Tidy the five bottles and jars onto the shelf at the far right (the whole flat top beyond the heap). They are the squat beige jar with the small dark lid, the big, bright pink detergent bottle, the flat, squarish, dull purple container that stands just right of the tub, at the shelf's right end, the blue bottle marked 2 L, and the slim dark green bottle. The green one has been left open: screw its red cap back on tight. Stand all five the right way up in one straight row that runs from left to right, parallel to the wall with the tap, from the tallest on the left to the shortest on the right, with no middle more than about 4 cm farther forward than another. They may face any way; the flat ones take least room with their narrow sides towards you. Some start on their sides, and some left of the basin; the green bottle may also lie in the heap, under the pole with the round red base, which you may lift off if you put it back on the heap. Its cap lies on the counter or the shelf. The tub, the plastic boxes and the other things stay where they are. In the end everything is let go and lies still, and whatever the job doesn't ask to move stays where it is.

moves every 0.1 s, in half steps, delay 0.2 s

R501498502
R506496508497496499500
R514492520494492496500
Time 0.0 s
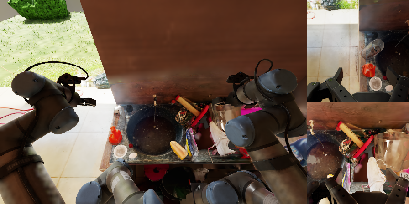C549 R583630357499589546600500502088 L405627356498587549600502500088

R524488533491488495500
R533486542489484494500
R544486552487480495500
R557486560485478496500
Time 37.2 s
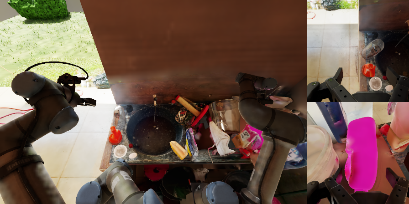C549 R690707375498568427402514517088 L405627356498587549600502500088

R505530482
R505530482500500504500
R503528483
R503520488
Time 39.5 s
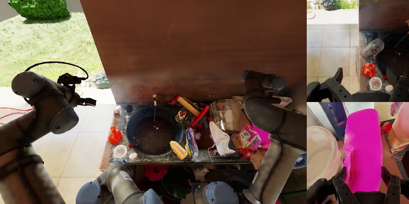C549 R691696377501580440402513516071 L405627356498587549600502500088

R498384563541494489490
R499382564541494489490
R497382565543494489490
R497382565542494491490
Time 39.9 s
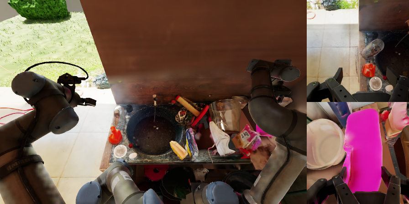C549 R691675388508593464403515517071 L405627356498587549600502500088

R498422543528496494490
R498466519512498497490
hold
hold
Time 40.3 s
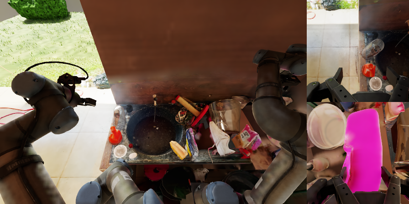C549 R691657397514598485403517518071 L405627356498587549600502500088

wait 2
R501500502
R504506505504502500490
R510514511509502500490
R514526516514504502490
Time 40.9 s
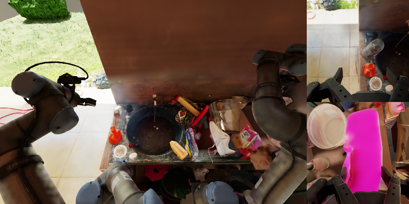C549 R691657398514598485403517518071 L405627356498587549600502500088

R520532519518504500490
R525538521522506501490
R528540522526506499490
R530542521529508500490
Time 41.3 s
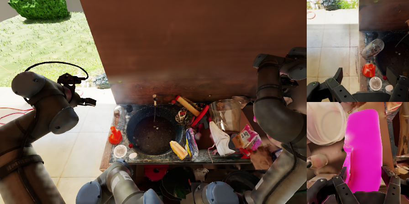C549 R693661400514599493403515521071 L405627356498587549600502500088

R529542520530506499490
R530542517533506500490
R531538514534506497490
R530534508536506496490
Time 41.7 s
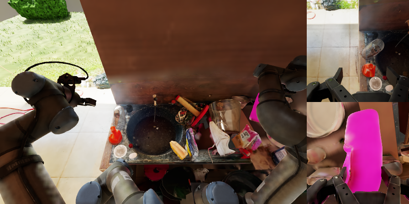C549 R699669405515598512405511528071 L405627356498587549600502500088

R528530502536504496490
R522526496536502496490
R520520491535502495490
R515514484535502495490
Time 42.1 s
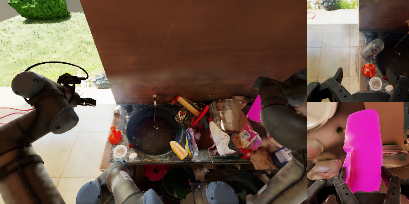C549 R704675407517593534406506533071 L405627356498587549600502500088

R510508480532502494490
R506506475531500495490
R502502472528500494490
R499500470526500494490
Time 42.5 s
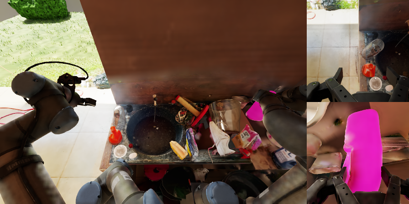C549 R706678404521582553406502534071 L405627356498587549600502500088

R495496471523500493490
R494496474519500493490
R495496476515498495490
R495496480512498497490
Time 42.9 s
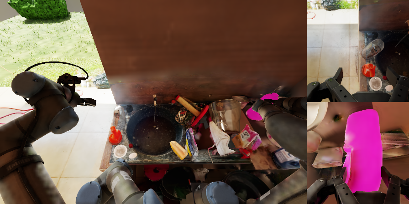C549 R706678399524572565406500534071 L405627356498587549600502500088

R498498486506500499490
R497500495
hold
hold
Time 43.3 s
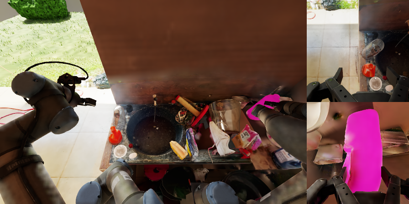C549 R705677397525567570406500533071 L405627356498587549600502500088

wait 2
R500512500
R500524500
R500534500
R498540501
R498528501
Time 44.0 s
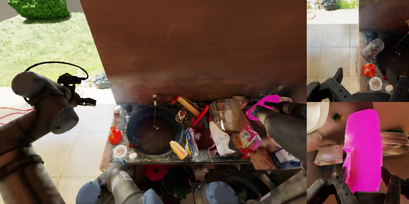C549 R705679396525567570406500534071 L405627356498587549600502500088

R500518500
R500508500500500500517
R500508500500500500517
R500506500500500500517
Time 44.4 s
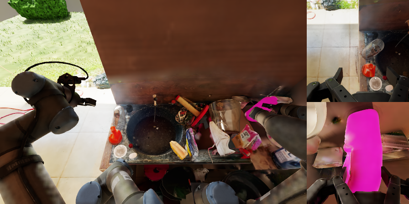C549 R705682396525567570406500534071 L405627356498587549600502500088

R500506500500500500514
R500504500
hold
hold
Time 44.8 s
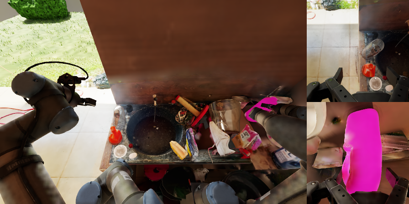C549 R705683396525567570406500534088 L405627356498587549600502500088

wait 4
R494486483
R489470468
R485456454
R485452454
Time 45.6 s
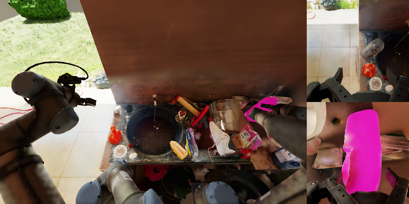C549 R704683395525567570406500534088 L405627356498587549600502500088

R490428445493486494500
R495400438487472491500
R502384424483460488482
R500392416483462488482
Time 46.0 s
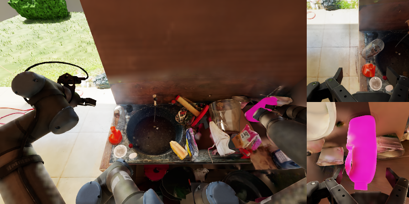C549 R702673386523569569404502529088 L405627356498587549600502500088

R501398407483462488483
R499398408483462488500
R501398407483462488500
R500398410483462488500
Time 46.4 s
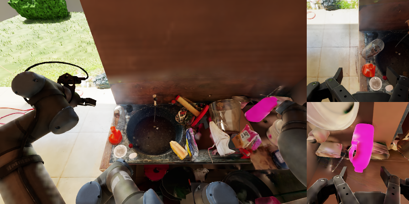C549 R702655371511575565401511504070 L405627356498587549600502500088

R501398407484462485500
R499398408485462487500
R499434441489442468500
R500466476496420449500
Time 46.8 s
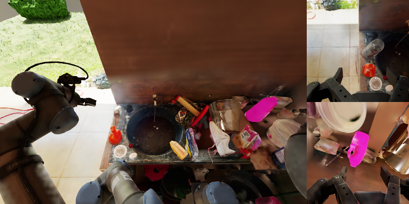C549 R702637354502581558404517479070 L405627356498587549600502500088

R499494498500404434500
R500494500501404436500
R500496500501440460500
R500496500500474482500
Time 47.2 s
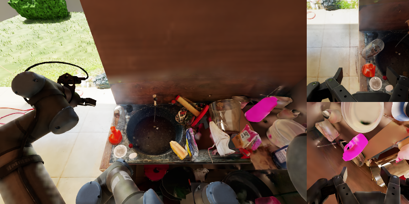C549 R702631349500583555435542437070 L405627356498587549600502500088

hold
hold
hold
R503508488492496497500
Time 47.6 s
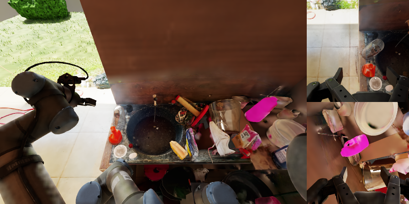C549 R702631349500583555454549426070 L405627356498587549600502500088

R511532453473486490500
R518556407450472484500
R520566369432458481500
R514552352427450486500
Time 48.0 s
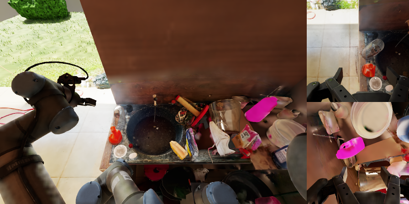C549 R703635344500588547459543419070 L405627356498587549600502500088

R510530361432450492500
R505512403454464497500
R503504454478482499500
R501500488496496500500
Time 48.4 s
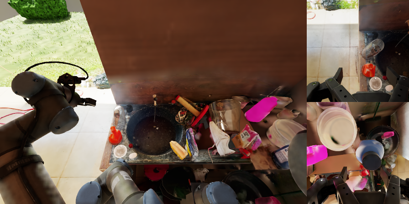C549 R705643319500600506489506401070 L405627356498587549600502500088

hold
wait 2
R501510502
R501522502
R500534500
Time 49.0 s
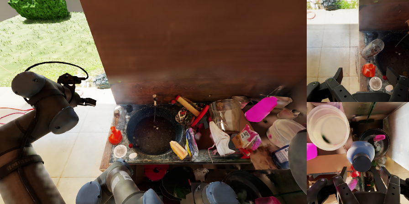C549 R705644315500600500493500400070 L405627356498587549600502500088

R500534500
R500526500
R500524500500502500500
R498528501
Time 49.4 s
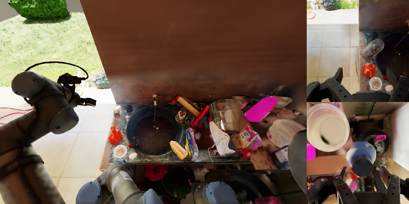C549 R706649315500600500493500400070 L405627356498587549600502500088

R497534499
R497534499
R500524500
R500514500
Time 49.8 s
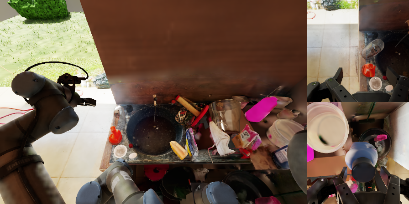C549 R706655315500600500492500400070 L405627356498587549600502500088

R500508500
R497508499500502500460
R500504500500502500460
R500502500500502500460
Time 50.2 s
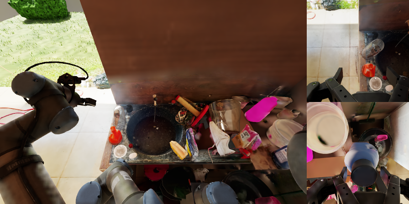C549 R706657315500600500492500400070 L405627356498587549600502500088

R500498500500500500460
R500500500500500500460
R500500500500500500460
R500500500500500500460
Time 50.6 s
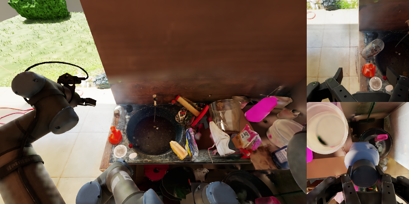C549 R706658316500600500492500400049 L405627356498587549600502500088

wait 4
R500482500
R500464500
R479424512500498500490
R458400524500496500490
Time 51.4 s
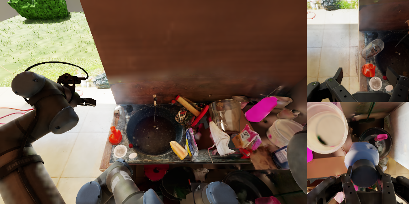C549 R706656315500600500492500400049 L405627356498587549600502500088

R435388540502494499490
R427394543502494499490
R420400546502494499490
R420398546499494498490
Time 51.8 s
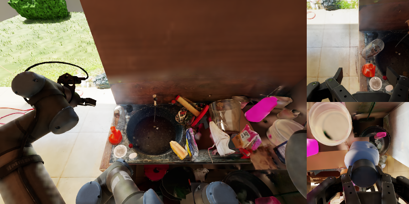C549 R698640320499600500494500400049 L405627356498587549600502500088

R420400546
R421400544502494499490
R421400544502494499490
R421400544502494499490
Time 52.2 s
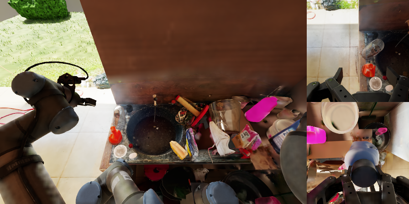C549 R683623328500600499497499400049 L405627356498587549600502500088

R450434530
R479470512
hold
hold
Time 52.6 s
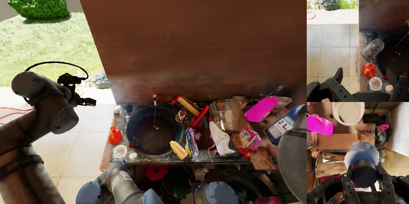C549 R672608335500600500500500400049 L405627356498587549600502500088

hold
R510514531
R532556611
R550620715
R537598673
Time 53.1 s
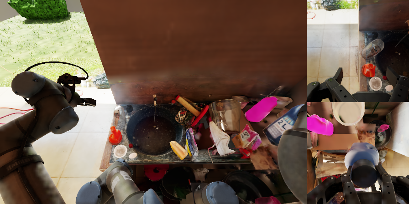C549 R673610338500600500500500400049 L405627356498587549600502500088

R525628698
R511656720
R505642694
R489624655
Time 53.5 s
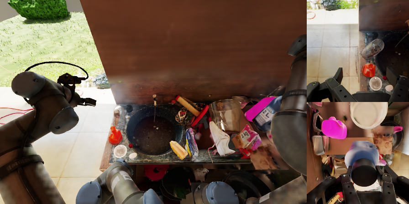C549 R679631373500600500500500400050 L405627356498587549600502500088

R489586600
R489572585
R497518521500500500460
R498500501500500500460
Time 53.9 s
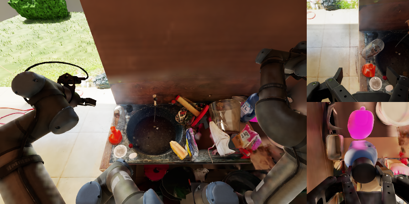C549 R678652400500600500500500400050 L405627356498587549600502500088

R500500500500500500460
hold
hold
hold
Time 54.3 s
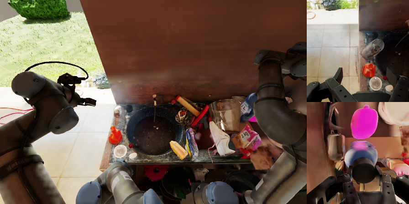C549 R678654403500600500500500400048 L405627356498587549600502500088

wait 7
R498502501
R498504501
R500504500500500500523
R499504498500500500523
R499504498498500501523
R499502498498500501517
hold
